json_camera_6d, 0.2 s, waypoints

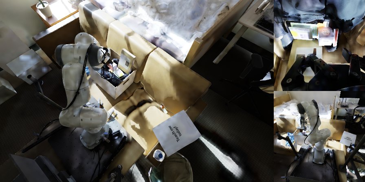R -269 -291 1324, 20 14 97, -76 -60 25, 73. Camera 1056, 0 -45 -89
{"arm": {"position": [-0.269, -0.291, 1.324], "rotation": [-0.618, 0.786, 0.020, -0.759, -0.603, 0.246], "gripper": 0.073}}

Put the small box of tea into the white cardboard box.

{"arm": {"position": [-0.262, -0.301, 1.218], "rotation": [-0.617, 0.787, -0.004, -0.759, -0.594, 0.267], "gripper": 0.072}}
